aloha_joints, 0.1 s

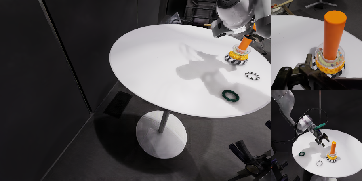R joints 0 27 0 -115 -73 120 -45, 605 -185 150, 11 -84 -53, -99 -13 1, 88. Camera 285 530 415, 62 -30 -73, -43 -90 1
[0.000, 0.470, -0.005, -2.002, -1.277, 2.088, -0.789, 1.00]

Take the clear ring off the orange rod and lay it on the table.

[-0.009, 0.535, -0.032, -1.971, -1.308, 2.127, -0.758, 1.00]
